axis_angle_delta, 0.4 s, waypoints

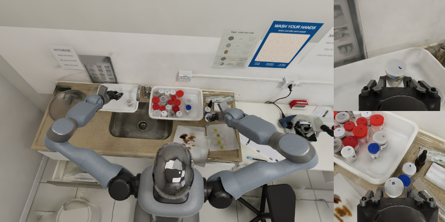R 495 -244 113, 43 25 -87, 50 -86 0, 41. L 667 392 75, 69 -29 -67, -38 -92 1, 35. Camera -110 22 1268, 48 2 -88, 6 -100 1

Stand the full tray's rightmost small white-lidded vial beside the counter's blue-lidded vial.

right position: -0.2 0.0 -5.5; rotation: 0.52 0.51 -0.68 0.2; gripper: 2.3
left position: 0.1 0.0 -5.2; rotation: 0.96 0.18 0.20 0.1; gripper: 1.5
